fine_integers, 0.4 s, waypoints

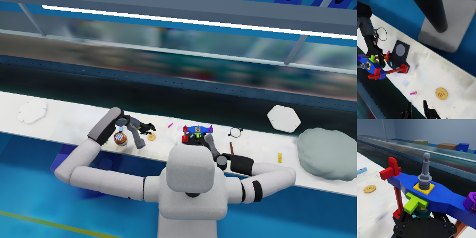R 399 -54 139, 82 51 -25, 53 -85 0, 36. L 364 233 244, 12 -48 -87, -37 79 -49, 27. Camera -113 34 1297, 47 3 -88, 2 -100 -2
39938,-5409,13900,-21622,-6181,-16805,3599,36381,23280,24387,-6136,29555,-8018,2747

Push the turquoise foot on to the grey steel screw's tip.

39756,-5619,13109,-21907,-6285,-16575,4326,36386,23271,24395,-6132,29552,-8019,2788
